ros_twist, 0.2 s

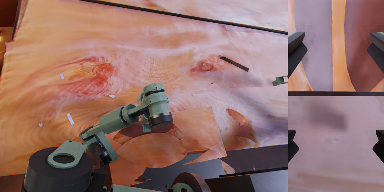R 400 -464 34, 24 -1 -97, -2 -100 1, 75. L 300 223 2, 12 2 -99, -99 -8 -12, 67. Camera 38 296 755, 43 -11 -89, -11 -99 6

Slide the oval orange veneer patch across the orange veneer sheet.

right_twist: {linear: {x: 0.000, y: 0.000, z: 0.000}, angular: {x: 0.00, y: 0.00, z: 0.00}}
right_gripper: {position: 0.075}
left_twist: {linear: {x: -0.001, y: 0.003, z: -0.011}, angular: {x: 0.00, y: 0.00, z: 0.00}}
left_gripper: {position: 0.066}
